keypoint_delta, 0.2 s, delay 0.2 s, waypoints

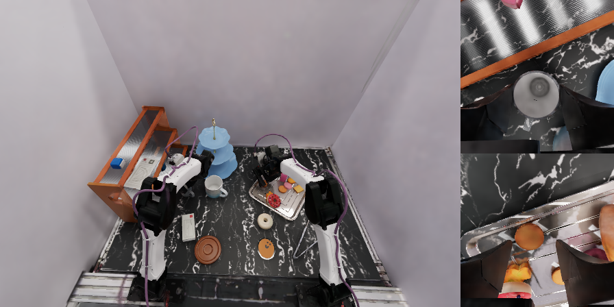R 201 821 556, -23 91 35, 83 -1 56, 65. L -217 758 496, -70 66 27, 43 9 90, 68. Camera 847, 1 74 68, 100 -2 0

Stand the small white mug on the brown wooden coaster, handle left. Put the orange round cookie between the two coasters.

R499517500503502496494503493 L500503498487498464521506538
